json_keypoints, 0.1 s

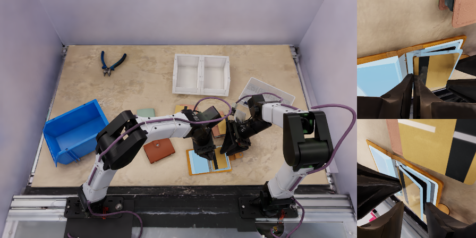R 204 -171 35, -13 67 -73, 4 -74 -68, 29. L 187 -112 21, 1 -35 -94, 10 -93 35, 0. Camera -162 10 959, 48 0 -88, 0 -100 0
{"right": {"points": [219.5, -250.7, 123.1, 202.9, -152.7, 51.6, 205.0, -188.7, 18.5]}, "left": {"points": [185.3, -69.3, 133.6, 187.7, -120.8, 24.8, 185.8, -102.2, 17.8]}}

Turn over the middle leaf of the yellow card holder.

{"right": {"points": [227.0, -261.1, 140.0, 214.3, -161.9, 69.4, 218.1, -197.3, 35.8]}, "left": {"points": [186.0, -69.8, 128.6, 190.4, -120.7, 19.6, 188.3, -102.1, 12.6]}}
